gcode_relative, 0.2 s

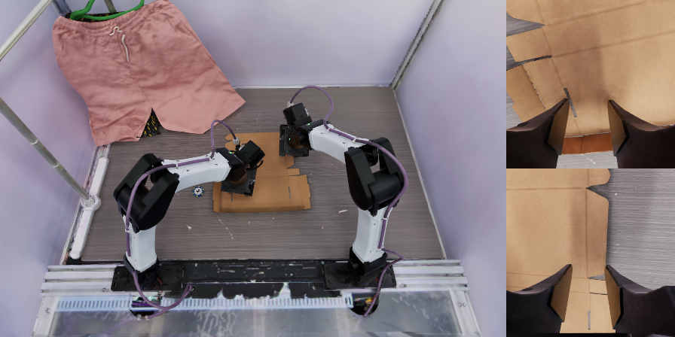R 404 -129 45, 48 12 -87, 2 -99 -13, 40. L 275 44 19, 34 -4 -94, -19 -98 -2, 49. Camera -170 -9 944, 50 0 -87, -1 -100 -1

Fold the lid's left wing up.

T1 G91 G1 X1.3 Y-2.5 Z-4.5 A0.0 B0.0 C0.0 S40.3
T2 G91 G1 X0.0 Y0.0 Z0.0 A0.0 B0.0 C0.0 S50.0
